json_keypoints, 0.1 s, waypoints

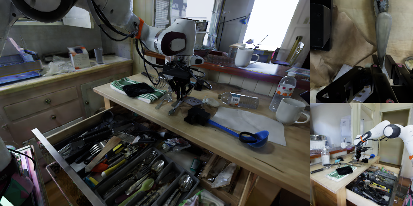R 712 -89 55, 7 0 -100, -23 97 -1, 14. Camera 151 -533 402, 58 66 -48, 76 -65 3
{"arm": {"points": [703.6, -89.3, 175.2, 715.9, -105.7, 55.7, 708.1, -72.6, 55.3]}}

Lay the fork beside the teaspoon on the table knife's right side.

{"arm": {"points": [703.8, -130.7, 179.3, 717.1, -138.2, 59.9, 712.6, -118.7, 59.9]}}
